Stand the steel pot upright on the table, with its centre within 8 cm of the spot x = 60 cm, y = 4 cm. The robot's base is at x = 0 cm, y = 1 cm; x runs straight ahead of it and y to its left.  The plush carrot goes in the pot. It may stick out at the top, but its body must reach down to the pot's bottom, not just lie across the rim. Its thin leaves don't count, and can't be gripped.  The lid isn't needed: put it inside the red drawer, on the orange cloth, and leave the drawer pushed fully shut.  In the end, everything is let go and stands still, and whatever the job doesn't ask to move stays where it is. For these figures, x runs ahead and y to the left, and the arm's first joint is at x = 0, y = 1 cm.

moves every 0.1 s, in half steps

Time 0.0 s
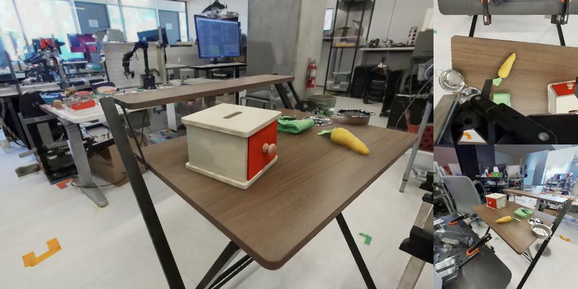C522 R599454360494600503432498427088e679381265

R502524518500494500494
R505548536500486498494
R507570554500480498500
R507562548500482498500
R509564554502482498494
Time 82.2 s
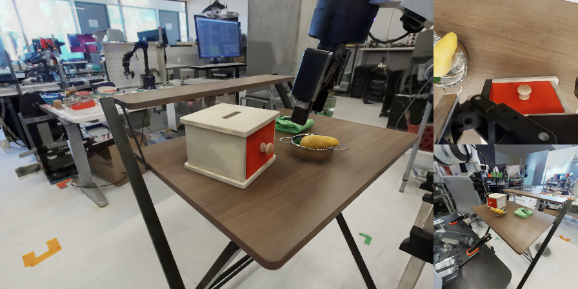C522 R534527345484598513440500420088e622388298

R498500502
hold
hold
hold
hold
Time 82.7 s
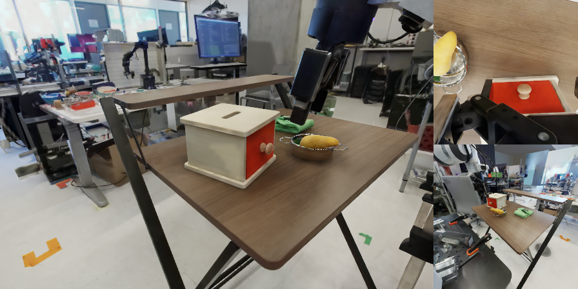C522 R534528345484598513440500420088e622389298

hold
hold
hold
hold
hold
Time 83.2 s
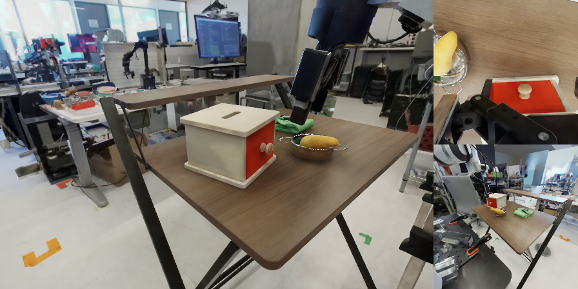C522 R534528345484598513440500420088e622389298

hold
hold
hold
hold
hold
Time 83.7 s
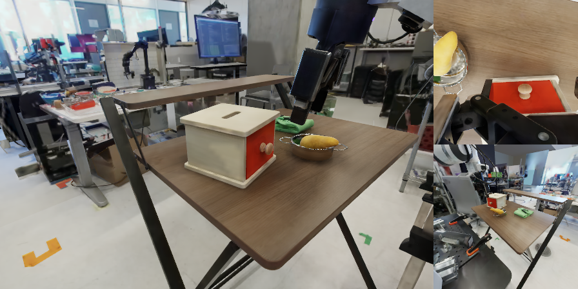C522 R534528345484598513440500420088e622389298

done
